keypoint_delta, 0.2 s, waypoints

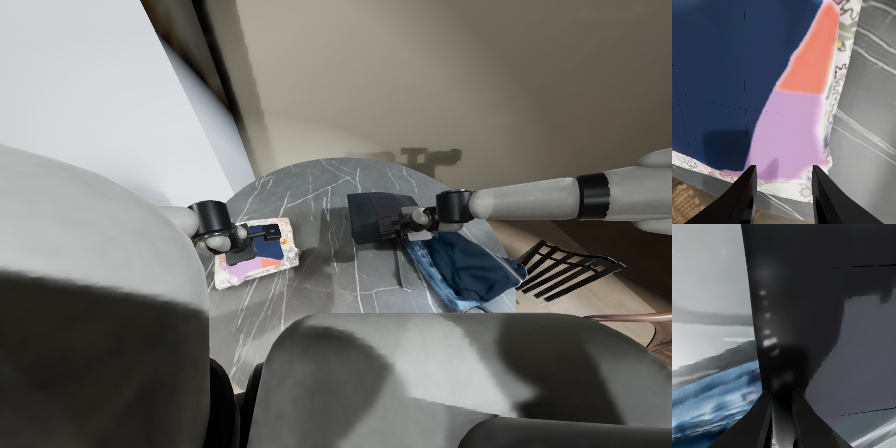R 221 462 406, -4 92 39, -10 -39 91, 9. L -266 465 327, -13 95 30, 38 32 -87, 30. Base. Camera 620, 0 72 69, 100 0 0

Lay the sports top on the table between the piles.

R546502471498497510501504492 L497540496498501498495496506 B500500500
